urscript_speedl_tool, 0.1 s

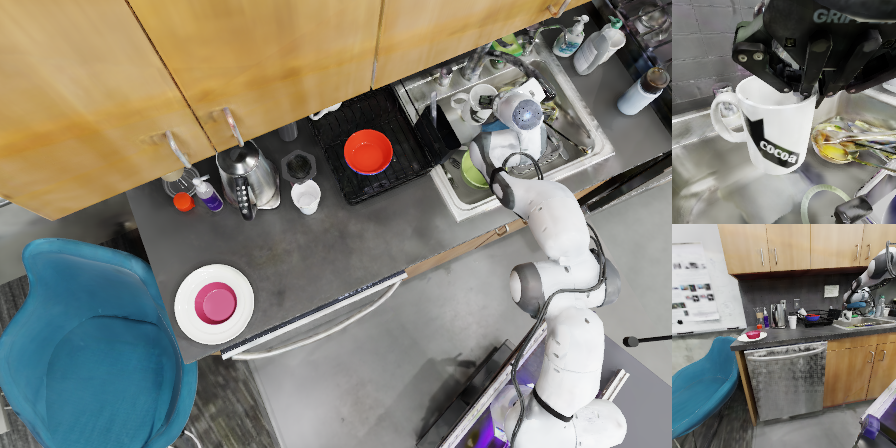R 476 1336 737, 8 82 56, 99 0 -14, 10. Camera 1425, 0 97 25, 100 0 0

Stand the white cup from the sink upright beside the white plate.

speedl(in_tool([-0.002, -0.006, -0.027, 0.00, 0.00, 0.00]), a=5)
rq_move(255)
